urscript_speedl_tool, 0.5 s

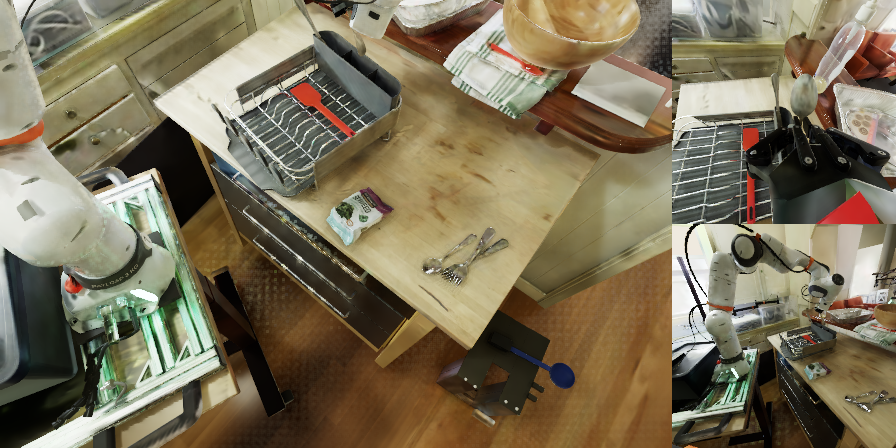R 26 498 807, -29 65 71, 85 -16 50, 11. Camera 777, 0 89 46, 100 0 0

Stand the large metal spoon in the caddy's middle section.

speedl(in_tool([0.002, 0.001, 0.001, 0.00, 0.01, 0.00]), a=5)
rq_move(255)
